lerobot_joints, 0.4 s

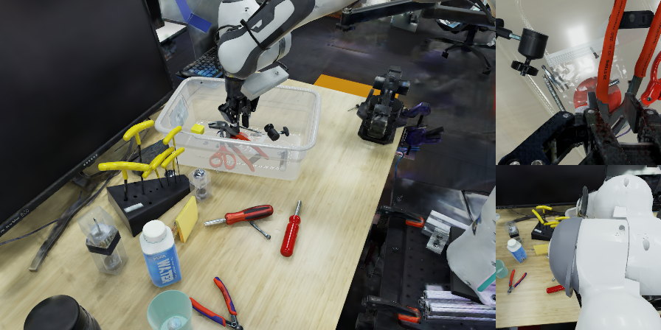R joints -21 35 1 -102 1 136 2, 616 -221 65, -2 1 -100, 40 91 0, 31. Camera 294 579 690, 26 -70 -67, -94 -35 0
{"j1.pos": -20.6, "j2.pos": 34.9, "j3.pos": 1.1, "j4.pos": -101.6, "j5.pos": 1.2, "j6.pos": 135.7, "j7.pos": 1.7, "grip.pos": 36}

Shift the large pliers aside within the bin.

{"j1.pos": -20.7, "j2.pos": 39.1, "j3.pos": 1.1, "j4.pos": -101.2, "j5.pos": 1.0, "j6.pos": 141.1, "j7.pos": 1.4, "grip.pos": 36}
